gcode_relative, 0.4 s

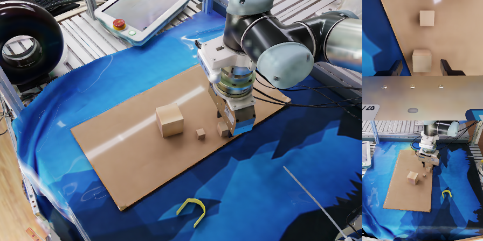R 436 -17 45, 1 0 -100, 94 -35 0, 61. Camera 131 391 712, 46 -39 -80, -64 -77 1

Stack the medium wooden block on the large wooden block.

G91 G1 X-0.1 Y0.1 Z-8.2 A0.0 B0.4 C0.0 S18.6
